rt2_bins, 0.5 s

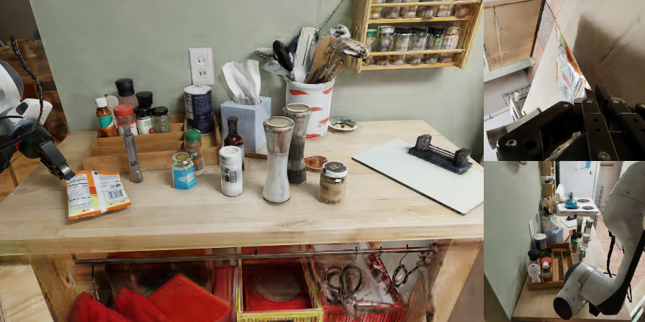R 276 179 50, 27 -82 -50, 6 53 -84, 8. Camera 183 -575 460, 54 68 -50, 77 -63 -3

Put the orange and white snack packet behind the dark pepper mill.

0 115 106 209 128 128 127 255
